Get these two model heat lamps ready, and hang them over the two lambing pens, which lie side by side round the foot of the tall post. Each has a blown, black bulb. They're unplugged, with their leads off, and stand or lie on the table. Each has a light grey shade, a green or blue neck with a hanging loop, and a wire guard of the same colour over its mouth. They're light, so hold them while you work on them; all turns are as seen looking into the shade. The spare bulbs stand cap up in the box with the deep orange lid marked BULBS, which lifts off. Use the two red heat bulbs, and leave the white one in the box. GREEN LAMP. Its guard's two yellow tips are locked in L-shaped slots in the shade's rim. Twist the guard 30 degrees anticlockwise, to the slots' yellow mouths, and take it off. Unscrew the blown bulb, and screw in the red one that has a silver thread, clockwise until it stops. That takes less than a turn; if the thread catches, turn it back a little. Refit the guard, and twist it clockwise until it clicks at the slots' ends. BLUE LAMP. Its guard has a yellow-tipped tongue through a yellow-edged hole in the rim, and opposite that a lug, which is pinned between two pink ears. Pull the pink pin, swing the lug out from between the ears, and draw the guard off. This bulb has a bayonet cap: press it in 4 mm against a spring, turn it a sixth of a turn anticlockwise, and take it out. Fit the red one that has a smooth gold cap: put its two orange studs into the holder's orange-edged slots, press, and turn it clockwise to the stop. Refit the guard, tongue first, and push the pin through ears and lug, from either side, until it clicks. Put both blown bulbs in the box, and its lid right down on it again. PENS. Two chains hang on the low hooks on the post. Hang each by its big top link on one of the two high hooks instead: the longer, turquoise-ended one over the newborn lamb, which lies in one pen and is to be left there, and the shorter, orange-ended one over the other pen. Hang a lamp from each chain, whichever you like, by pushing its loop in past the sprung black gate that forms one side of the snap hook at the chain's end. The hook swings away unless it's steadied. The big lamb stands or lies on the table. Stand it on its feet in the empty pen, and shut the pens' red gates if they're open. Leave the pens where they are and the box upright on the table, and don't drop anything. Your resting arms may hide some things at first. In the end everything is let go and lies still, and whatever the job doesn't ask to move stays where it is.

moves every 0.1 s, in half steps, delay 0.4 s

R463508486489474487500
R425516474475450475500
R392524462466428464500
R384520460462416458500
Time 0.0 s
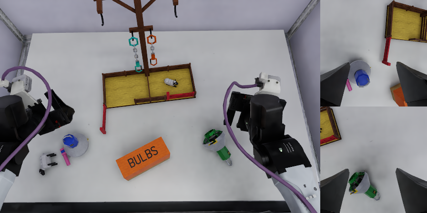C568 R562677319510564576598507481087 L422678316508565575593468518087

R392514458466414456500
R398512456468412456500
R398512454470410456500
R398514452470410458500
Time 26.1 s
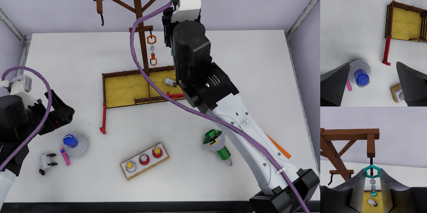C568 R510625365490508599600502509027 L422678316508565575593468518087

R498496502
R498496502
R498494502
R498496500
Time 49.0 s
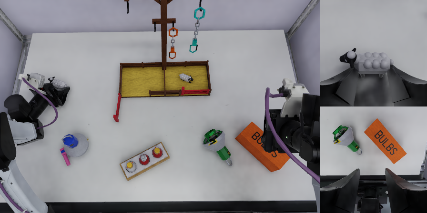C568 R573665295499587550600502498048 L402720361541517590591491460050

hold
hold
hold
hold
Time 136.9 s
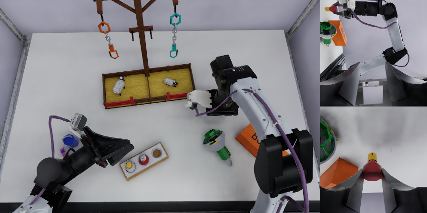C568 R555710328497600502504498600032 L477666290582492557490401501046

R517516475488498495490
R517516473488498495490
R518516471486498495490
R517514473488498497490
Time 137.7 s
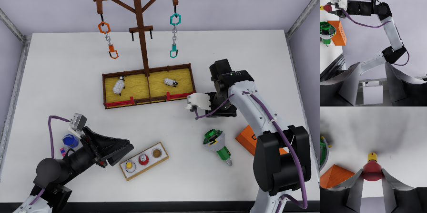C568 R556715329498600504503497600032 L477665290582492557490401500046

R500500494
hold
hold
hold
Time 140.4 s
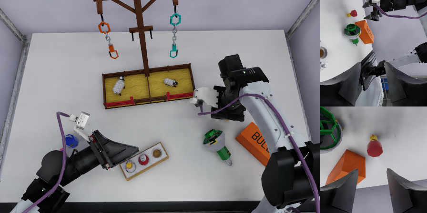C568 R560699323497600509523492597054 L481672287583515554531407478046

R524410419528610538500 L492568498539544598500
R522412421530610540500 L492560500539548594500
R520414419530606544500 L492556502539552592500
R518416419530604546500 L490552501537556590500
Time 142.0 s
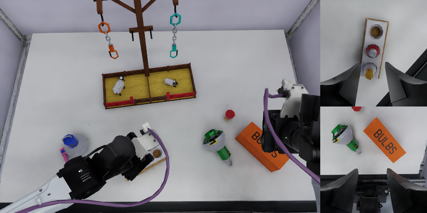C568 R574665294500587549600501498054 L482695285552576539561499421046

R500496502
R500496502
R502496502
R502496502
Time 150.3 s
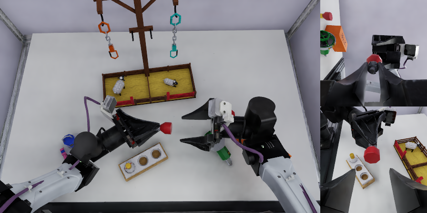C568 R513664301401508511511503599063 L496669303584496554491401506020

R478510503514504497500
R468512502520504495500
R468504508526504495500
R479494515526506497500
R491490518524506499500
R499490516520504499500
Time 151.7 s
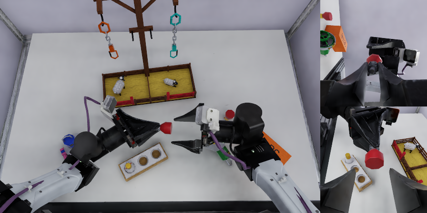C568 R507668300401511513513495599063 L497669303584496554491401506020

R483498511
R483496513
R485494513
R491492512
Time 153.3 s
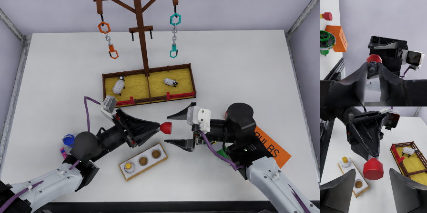C568 R502667301401510513513492599063 L497669303584496554492401506020

R506490504502500498500
R506490504
R504496500
R504504496
R504508494
R504504496
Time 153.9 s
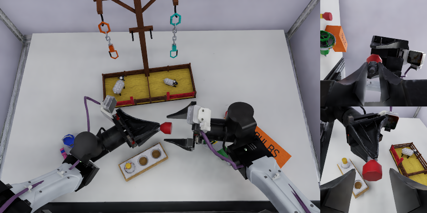C568 R502666302401510513513491599063 L497669303584496554492401506020

R504502496
R502498498
R502496498
R502496498
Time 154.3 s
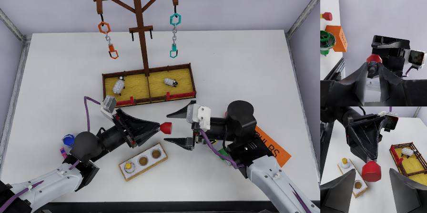C568 R502666302401511513512492599063 L497669303584496554492401506020

R500496498
R500496498
R500496498
hold
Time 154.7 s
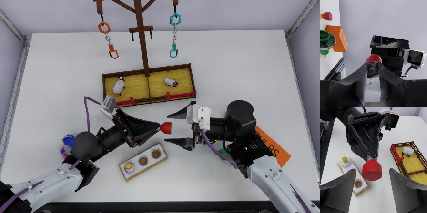C568 R502667302402511513512492599063 L497669303584496554492401506020

hold
hold
hold
hold
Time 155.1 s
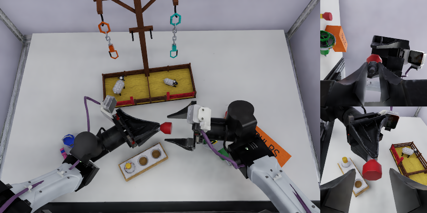C568 R502666301401511513512491599063 L497669303584496554492401506020

R500502500500500500460
R500502500500500500460
R500502500500500500460
R500500500500500500469
R500502500500500500469
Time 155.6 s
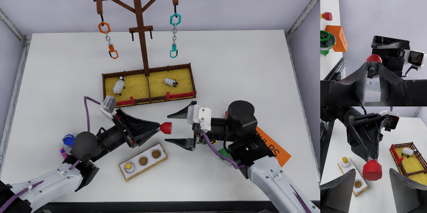C568 R502666301401511513512491599058 L497669303584496554492401506020

R500500500500500500469
hold
hold
hold
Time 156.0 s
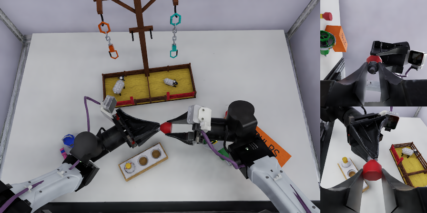C568 R502666301401511513512491599032 L497669303584496554492401506020

hold
L500500500498500500522
L500500500498500500522
L500500500498500500521
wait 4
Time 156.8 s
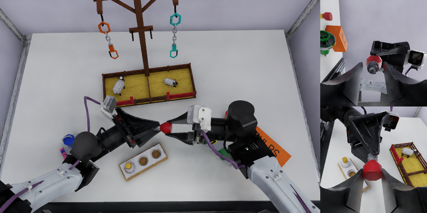C568 R502666301401511513512491599032 L497669303584496554492401506040

L469500478
L436500458
L406506455502496506500
L394510460503492514500
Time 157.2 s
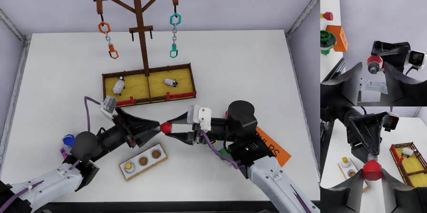C568 R502666301401511513512491599032 L497670303584497554492401507041

R517510491493504490490 L411524519508482536500
R535518484487506477490 L428548566509474561500
R508538472481506453490 L427568598504468582500
R476552469478504431490 L414568608503466594500
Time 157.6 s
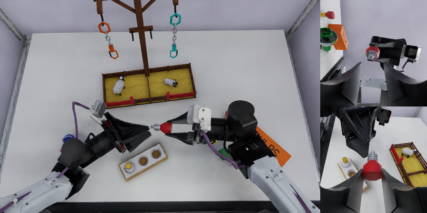C568 R502666301401511513512491599032 L487668300582496557491401505041

R450572467479496413490 L387566586500470602500
R450598463477492399490 L366570565494472610500
R474616471482490391490 L350566528486482611500
R490614469490486387490 L342554499480488611500
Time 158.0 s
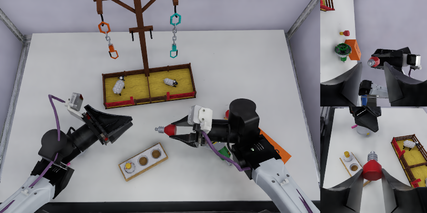C568 R504667300403521514513494599032 L476667309574508567513401497041

R498596468500478390490 L342544463474498607500
R500582470508470394490 L343536437468504602500
R506572472512462396490 L353528410463512594500
R510568472513458399490 L360520394457516588500
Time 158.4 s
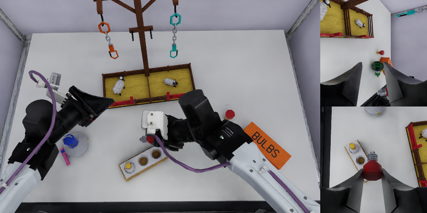C568 R491672296415553506504496600032 L461669322555532577551414500041

R513562475515452401490 L372510377454520580500
R517558473517448403490 L383502367452524574500
R527566479514456419490 L394496356450526565500
R535576484512464435490 L400490348449528561500
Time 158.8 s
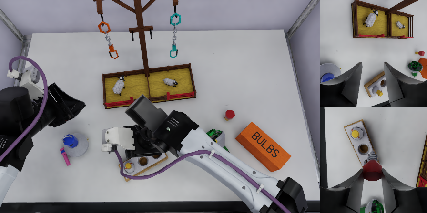C568 R482685292452588497484494599032 L436669318528561574586450508041

R544556492506478454490 L430498382458522544500
R538530498504488470490 L460508420468518528500
R534516498501494478490 L483518451477512515500
R530514494499496480490 L490516471486506507500
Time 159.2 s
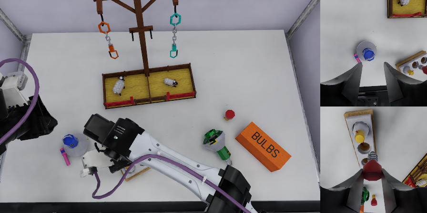C568 R477695288487599498460496592032 L419665303510579561598482506041

R528516494499496482490 L493512484490504505500
R528516492499496482490 L493508488492502504500
R525516491497496484490 L494508492494500502500
R519512491497498488490 L496506496
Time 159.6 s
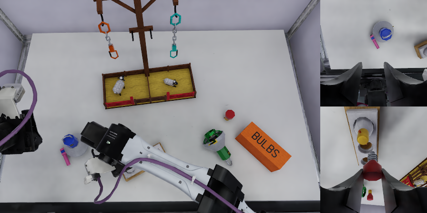C568 R479699288495600501455497589032 L413664293503586550600496500041

R508508494498498492490
R502502496
hold
hold
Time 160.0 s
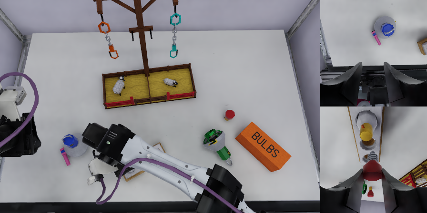C568 R482700288501600501454500589032 L412664291502588548600498499041

hold
hold
hold
hold
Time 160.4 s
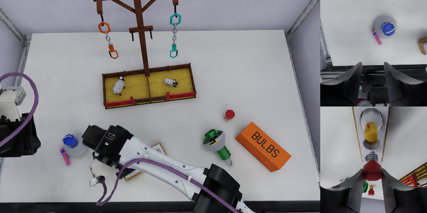C568 R483701287504600500453502588032 L412664291502588547600498499041

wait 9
R490510495496502508490
R487518489493502512490
R487520489493502512490
R491524489493502510490
R492518494495502510490
R494518496498502508490
R496518496498502506490
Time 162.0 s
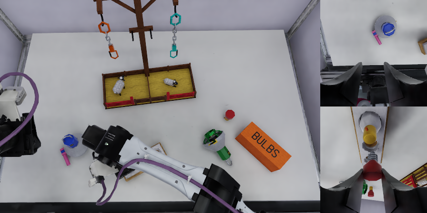C568 R482702287503600500453501588032 L412665291502588547600498499041

R498516496498502506490
R498516496498502506490
R500514496498502506490
R500508496498502506490
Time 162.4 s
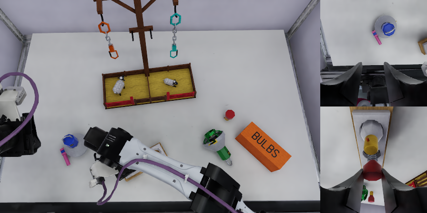C568 R481706286501600498453502588032 L412665291502588547600498499041

R500502496500502506490
R500498496
R500496496
R500494496
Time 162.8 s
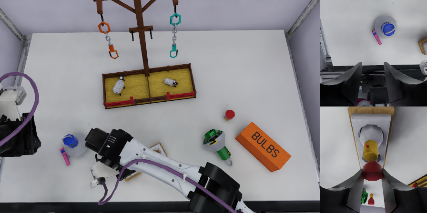C568 R481709286501600498453502588032 L412665291502588547600498499041

R502492496
R500488498
R498486500
R498488500
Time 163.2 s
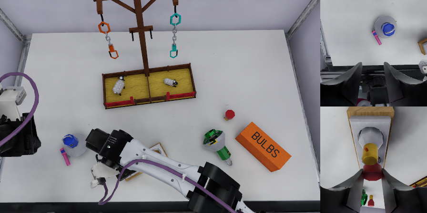C568 R481710286500600498453502588032 L412665291502588547600498499041

R500494500
hold
R502504500
R502504500
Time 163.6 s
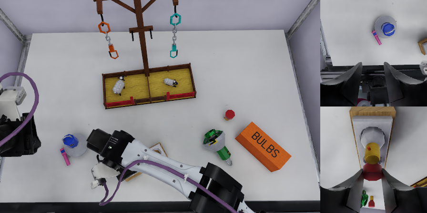C568 R481709286499600497453502588032 L412665291502588547600498499041

R502504500
R502504500
R502504500
R502504500
R500504498
R500504498
R502504500
R502504500
R502504500
R500504498
R502504500
R502504500
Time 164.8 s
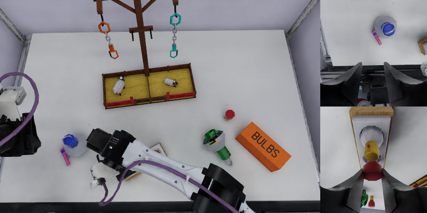C568 R481708286497600498454501589032 L412665291502588547600498499041

R502504500
hold
R502508502498502500490
R502512502
R502516502498502502490
R498520500
R496522502
R492520504
R492518504
R492514506
R492510504
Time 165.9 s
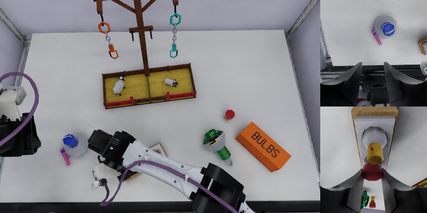C568 R482710285499600497454502589032 L412665291502588547600498499041

R494506504
R496506504
R496506502
R496506504
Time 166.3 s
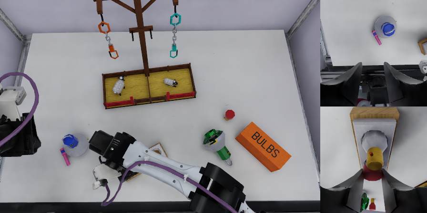C568 R481712285498600497454502589032 L412665291502588547600498499041

R496506502
R498504502
R500504502
R502504502
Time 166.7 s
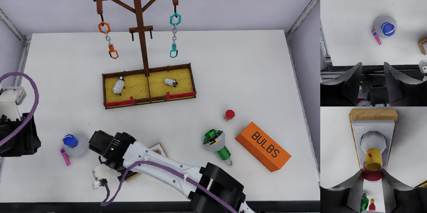C568 R481712285497600497454501589032 L412665291502588547600498499041

R502504500
hold
hold
hold
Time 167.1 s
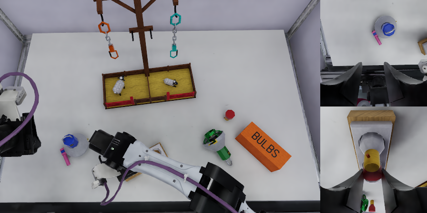C568 R480712286496600497454501589032 L412665291502588547600498499041

hold
hold
R498500500500500500514
R498500500500500500514
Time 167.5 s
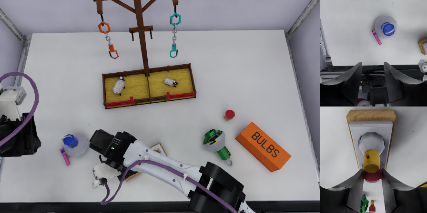C568 R481713286497600497454501589032 L412665291502588547600498499041

R498500500500500500513
hold
hold
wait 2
R500460500
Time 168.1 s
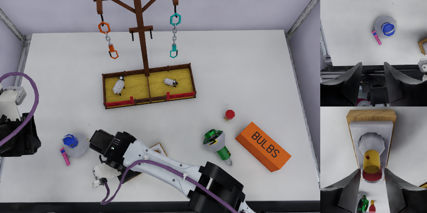C568 R481713286497600497454501589045 L412665291502588547600498499041

R500422500
R508382500500504502500
R518360499500508502500
R572384494500532504506
R619408492500554508506
R657438494503574514505
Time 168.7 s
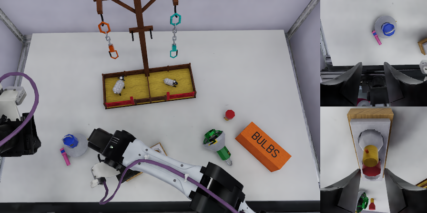C568 R479708286496600498455500589045 L412665291502588547600498499041

R656448502511584525500
R638466509516588531500
R623484515518588531500
R617500518518586531505
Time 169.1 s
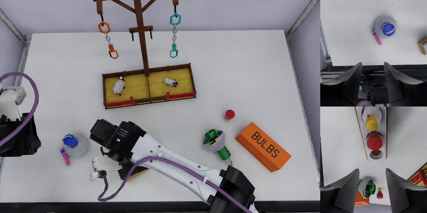C568 R489696286495600497468501595050 L412665291502588547600498499041

R617510520520586531505
R617516520522584531500
R617516520524582531500
R613526524524578529500
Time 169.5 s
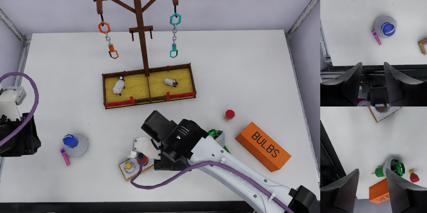C568 R515692286488599505512497599051 L412665291502588547600498499041

R611536524525576527500
R589564525523562523500
R569586526521548519500
R533562528519526513500
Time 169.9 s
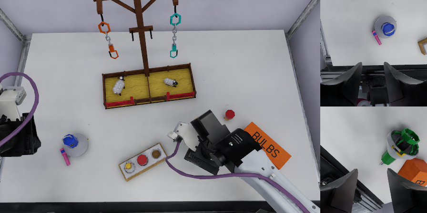C568 R538696287482597518555494584055 L412665291502588547600498499041

R506526532519510511500
R490490542522502509500
R490486534520500507500
R495488524514500505500
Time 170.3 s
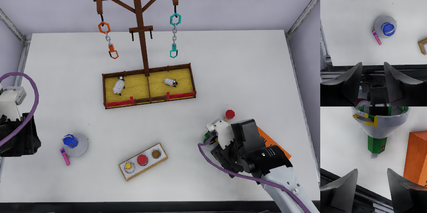C568 R555709286484595527580497559055 L412665291502588547600498499041

R497490518512500503500
R497492512510500503500
R500494508506500500500
hold
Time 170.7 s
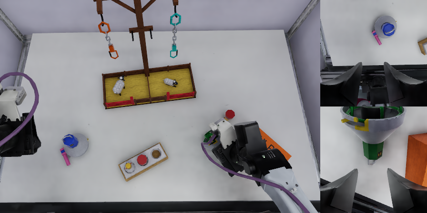C568 R555711288482593532582497557055 L412665291502588547600498499041

hold
R502502498
R502502498
R502502498
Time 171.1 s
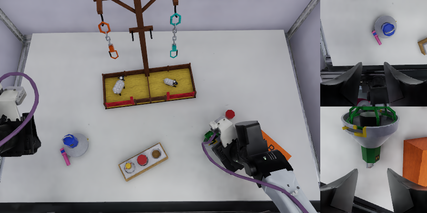C568 R554709291480591537582495557055 L412665291502588547600498499041

R502502498
R502502498
R502502498
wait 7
R496514504502502498500
R490530507
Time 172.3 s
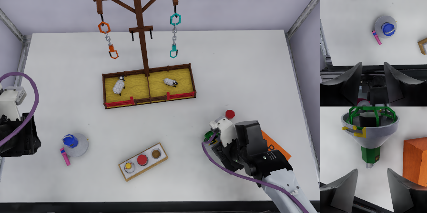C568 R554710291480591536582495557055 L412665291502588547600498499041

R485542511504504496500
R483542517508504498500
R483528521510504499500
R487512523512504501500
R489502521512504501500
R491498516510502503500
R491500510506502502500
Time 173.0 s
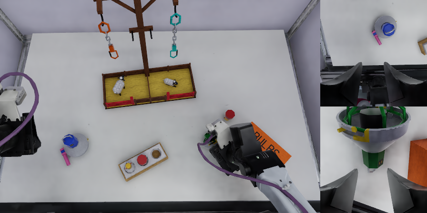C568 R554716290483592534582494556055 L412665291502588547600498499041

R491506512
R489514513
R491518514
R491514510
